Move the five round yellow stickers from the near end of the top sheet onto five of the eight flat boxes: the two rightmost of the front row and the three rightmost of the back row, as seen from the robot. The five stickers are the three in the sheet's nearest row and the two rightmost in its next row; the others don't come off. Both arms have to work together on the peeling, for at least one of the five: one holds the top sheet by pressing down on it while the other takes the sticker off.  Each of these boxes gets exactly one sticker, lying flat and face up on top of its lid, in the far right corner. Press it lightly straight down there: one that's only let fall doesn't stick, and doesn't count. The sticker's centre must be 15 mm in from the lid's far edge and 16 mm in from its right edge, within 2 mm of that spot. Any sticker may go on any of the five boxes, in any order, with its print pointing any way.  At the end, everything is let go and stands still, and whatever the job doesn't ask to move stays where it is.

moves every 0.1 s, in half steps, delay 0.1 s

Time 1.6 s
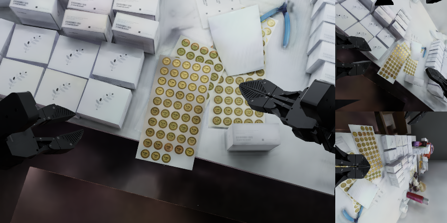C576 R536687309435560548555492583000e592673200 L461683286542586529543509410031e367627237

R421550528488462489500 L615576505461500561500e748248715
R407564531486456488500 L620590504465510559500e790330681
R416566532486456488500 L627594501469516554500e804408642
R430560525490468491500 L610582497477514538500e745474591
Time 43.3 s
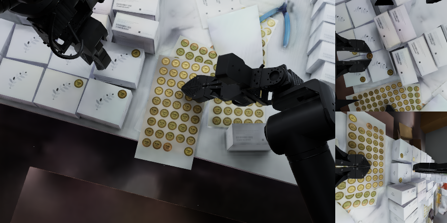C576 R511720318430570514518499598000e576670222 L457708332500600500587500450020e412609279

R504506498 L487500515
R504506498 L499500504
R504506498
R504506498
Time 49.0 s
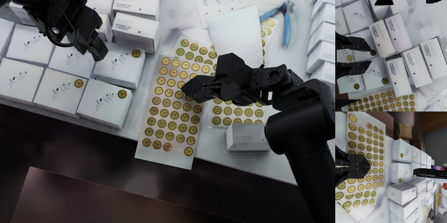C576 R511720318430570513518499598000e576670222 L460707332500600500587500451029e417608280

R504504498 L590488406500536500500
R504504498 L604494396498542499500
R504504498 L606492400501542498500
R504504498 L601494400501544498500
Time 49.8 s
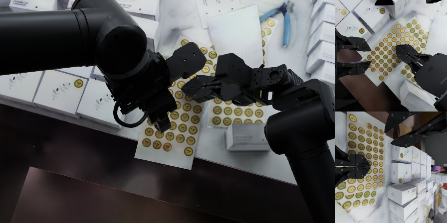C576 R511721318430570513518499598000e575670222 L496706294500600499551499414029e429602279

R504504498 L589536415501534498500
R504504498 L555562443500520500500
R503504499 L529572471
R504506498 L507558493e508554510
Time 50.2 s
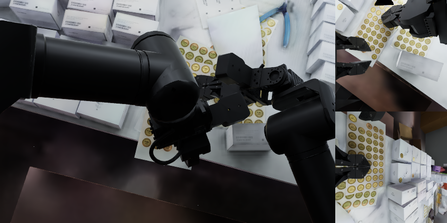C576 R511720318430570513518499598000e575670222 L511717280500600500534500406029e443607280

R504506498 L501538498e496544509
R503506499 L504514501
R504506498 L503502502
R504506498 L503496507
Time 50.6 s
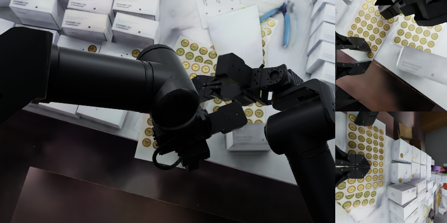C576 R511720318430570513518499598000e575670222 L511723279500600499533499406029e443613281

R504504498 L503496507
R504504498 L501498503
R503504499
R503506499
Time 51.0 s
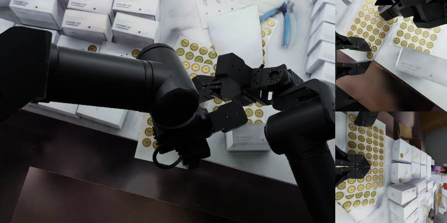C576 R511720318430570513518499598000e575670222 L511722279500600500534500406029e443613281

R504506498
R504506498
R504504498 L500502500
R504504498 L497504501
R503506499 L498506499
R503506499 L498510499
R504506498 L498510499e492524504
R504504498 L499510497e489528505
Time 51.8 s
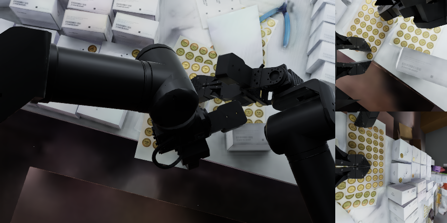C576 R511721318430570513518499598000e575670222 L511723280500600501533501406029e443614281

R504504498 L502508497
R504504498 L500500500
R504504498 L500500500
R504506498
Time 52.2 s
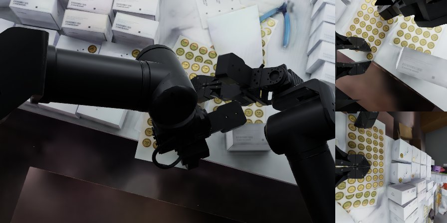C576 R511720318430570513518499598000e575670222 L511724280500600500533500406030e442617281

R503506499
R503506499 L500502500500500500485
R504506498 L500504500500500500485
R504504498 L500500500500500500488
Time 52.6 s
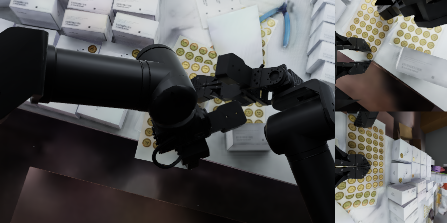C576 R511720318430570513518499598000e575670222 L511724280500600500534500406024e442617281

R504504498 L497496501502500501495
R504504498 L499490502
R504506498 L499486502e492508502
R504506498 L499484502500500500506e489508502
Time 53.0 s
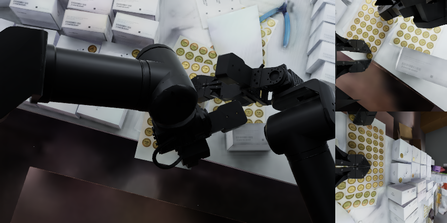C576 R511720318430570514518499598000e575670222 L511723280500600501533501406020e442616281

R504506498 L501482498
R504508498 L500488500
R504508498 L501494498
R504508498
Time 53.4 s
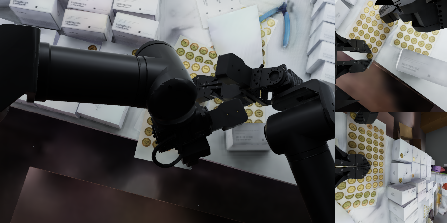C576 R511720318430570514518499598000e575670222 L511720280500600501534501406020e441616282

R504508498
R504508498
R504508498
R504506498
R504506498
R504498498 L502486501
R504488498 L500472500
R503476499 L487442513
R502466501 L473420523
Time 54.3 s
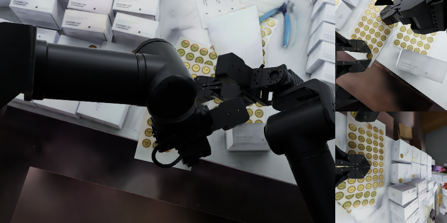C576 R511720317431571513519501598000e576670222 L510716280500600500534500406020e439614281

R501464506 L441438555501490498500
R503468507 L413466576501478498500
R504466505 L391492586502470501500
R505460503 L392502582499468502500
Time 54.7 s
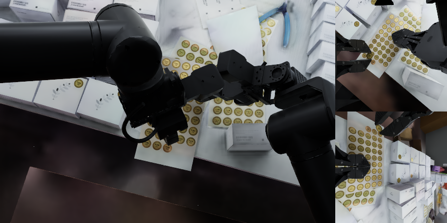C576 R512716316431571512519501598000e577669222 L494705294501600501546501411020e424609280

R509456504504500501540 L392508582499466502500
R512458503504500501540 L391508586500466500500
R516460501502500501540 L391506583500466500500
R519462501502500501540 L393506584499466502500e458494486
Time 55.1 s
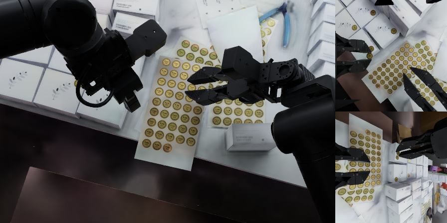C576 R514710316431571513519501598036e579668222 L472706311501600501566500424020e410610278

R521464502503500502540 L393506584499466502500e472490488
R520466499503500502540 L388504588502466501500
R522468500502500501540 L386506587500464500500
R523468498503500499534 L390506585499464502500
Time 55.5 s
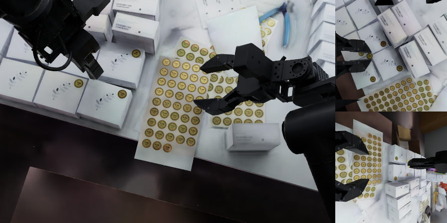C576 R518706315431571513519501598079e582667221 L454707326501600501580500440020e405610277

R522468500503500499522 L400508577499470502500
R519470501502498501511 L412506566499476502500
R512476501 L441506545499488502500e526496508
R508482503 L462504528e521490505
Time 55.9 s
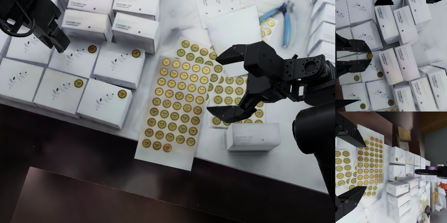C576 R522702314431571512519501598108e584665220 L434708341501600500590499456020e406612278

R503486502 L477502513
R501488503 L489500505
R499488504
R499488504
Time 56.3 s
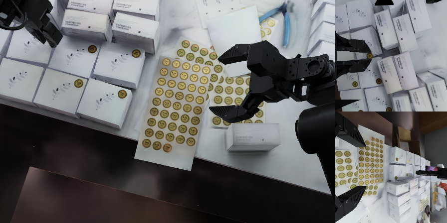C576 R522702314431571512519501598108e585665220 L432708343500600500590500456020e409611278

R501490503
R500494500
hold
hold
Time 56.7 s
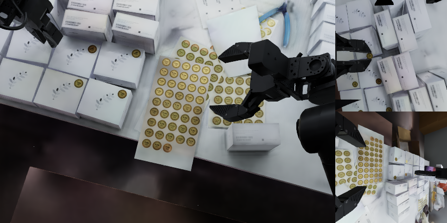C576 R522701314431571513518500598108e585665220 L432708343500600500590500456020e409611278

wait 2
L491502510
L484504520
L481510521
L482514519
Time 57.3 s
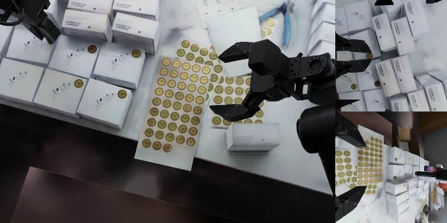C576 R522700314431571513518500598108e585665220 L429708346500600500590500456020e411612279

L488516511
L496516502
L498514499
L500514500
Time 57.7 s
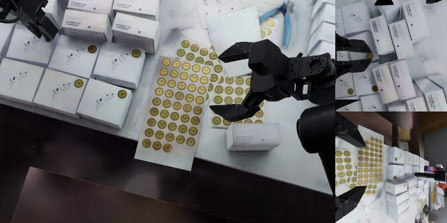C576 R522700314431571513518500598108e585665220 L428711348500600500590500456020e413614280

L500510500
L501506498e500492500
Le498492499
hold
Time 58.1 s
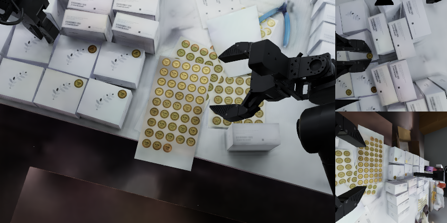C576 R522700314431571513518500598108e585665220 L428712348500600500590500456020e414614280

hold
hold
hold
L500504500
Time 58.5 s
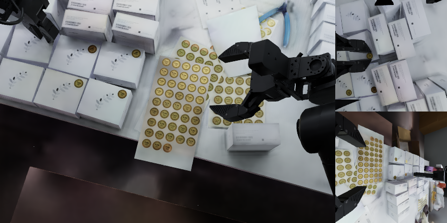C576 R522700314431571513518500598108e585665220 L428712348500600500590500456020e414614280

L500506500
L500506500
L500506500
L500500500
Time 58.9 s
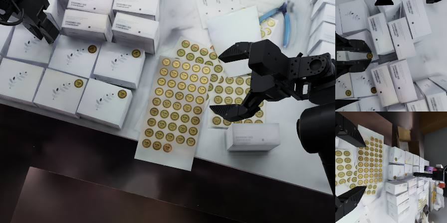C576 R522700314431571513518500598108e585665220 L428713348500600500590500456020e414614280

hold
hold
hold
L500502500
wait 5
L500502500500500500514
L500502500500500500511
L500502500500500500509
hold
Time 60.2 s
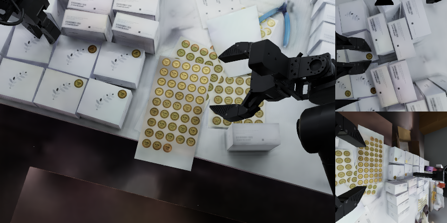C576 R522700314431571513518500598108e585665220 L428713348500600500590500456029e414614280

hold
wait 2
L499488497
L501474496
L497440486500500500540
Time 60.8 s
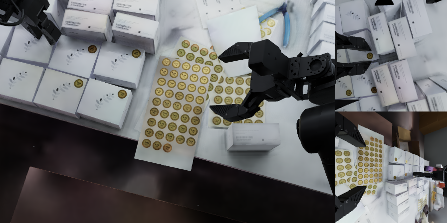C576 R522700314431571513518500598108e585665220 L428712347500600499590500456030e412612279

L497414476503500499540
L499412458503500499540
L501422441501502498540
L501444452501502498539e451450465
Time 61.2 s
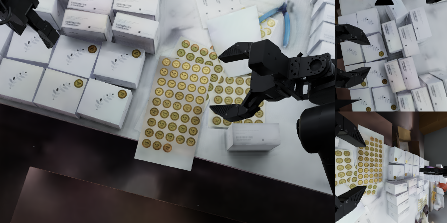C576 R522700314431571513518500598108e585665220 L427697337499600498590500457080e404604275

L501462474503500499528e475456473
L491482492503500502515
L493492500502500501505
L496496502
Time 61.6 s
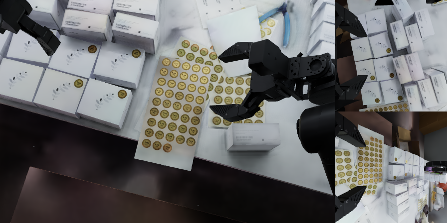C576 R522700314431571513518500598108e585665220 L427693333500600499590499456108e399599271

L498496503
L499494504
L499494504
L498496503
hold
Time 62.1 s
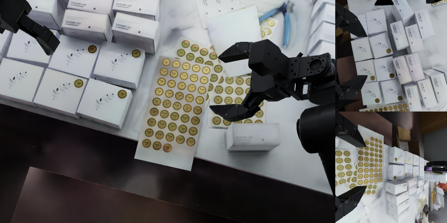C576 R522700314431571513518500598108e585665220 L427692333500600499590500456108e399599271

hold
hold
hold
hold
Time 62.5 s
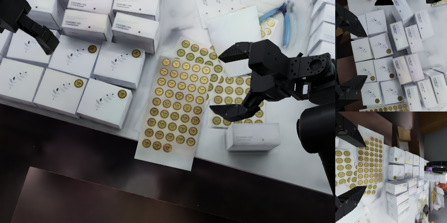C576 R522700314431571513518500598108e585665220 L427692334500600499590500456108e399599271

hold
hold
hold
hold
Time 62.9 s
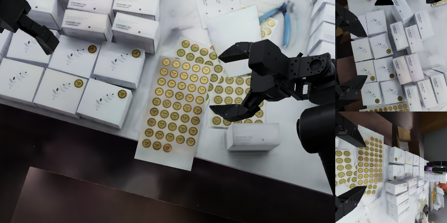C576 R522700314431571513518500598108e585665220 L427692334500600500590500456108e399599271

hold
hold
hold
hold
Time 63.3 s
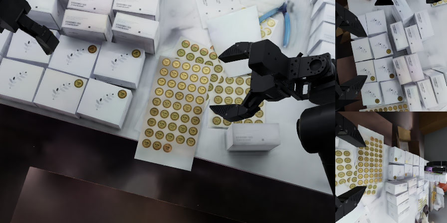C576 R522700314431571513518500598108e585665220 L427692334500600500590500456108e399599271

done
